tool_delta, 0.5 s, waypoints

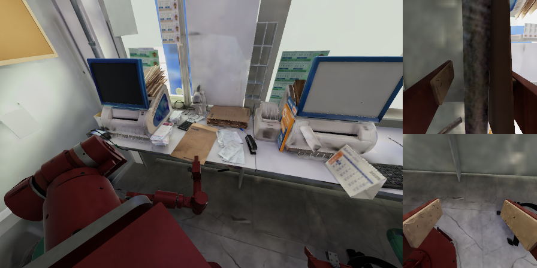R 429 713 134, 16 69 70, 98 -1 -21, 74. L -55 644 571, -5 0 100, 0 -100 0, 44. Base. Head 48 40. Camera 626, -2 61 79, 100 4 0

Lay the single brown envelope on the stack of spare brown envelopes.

R500500500500500500500 L502500495500501501496 E501500
